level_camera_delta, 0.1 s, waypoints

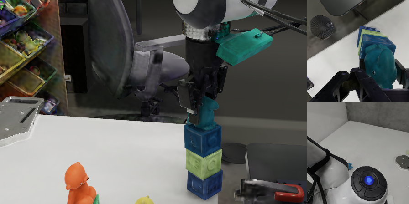R 97 385 769, 0 100 1, -64 1 -76, 47. Camera 569, 0 42 91, 100 0 0

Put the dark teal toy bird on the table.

R502462497499501501459
